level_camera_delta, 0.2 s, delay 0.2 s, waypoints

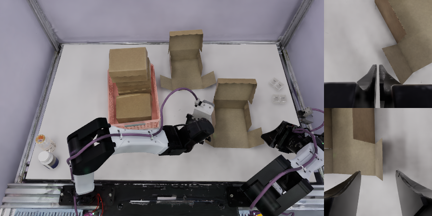R 390 866 372, -27 56 78, 88 47 -3, 50. L 125 859 409, 41 55 73, 88 -4 -47, 3. Camera 956, -2 87 50, 100 2 0

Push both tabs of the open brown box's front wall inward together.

R496510502501499497501 L488503474502546478499
